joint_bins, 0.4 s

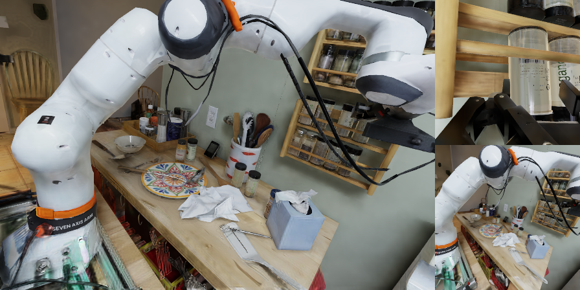R joints -23 35 -31 -68 81 104 -94, 721 -394 404, 78 40 -48, -45 89 0, 59. Camera -87 -508 507, 70 61 -38, 70 -69 18

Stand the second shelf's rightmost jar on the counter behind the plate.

127 128 128 128 129 128 128 53
